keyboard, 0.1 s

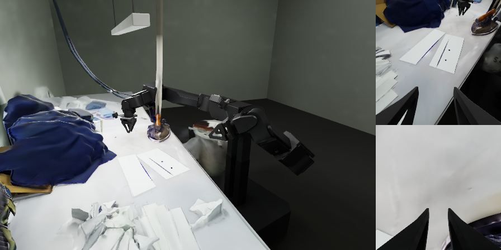R -354 512 1305, -4 100 -2, 23 3 97, 26. L 102 334 820, -74 51 44, 52 0 86, 50. Base. Camera 585, 0 34 94, 100 0 0

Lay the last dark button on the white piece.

R> a10 f1 w10 e3 z2
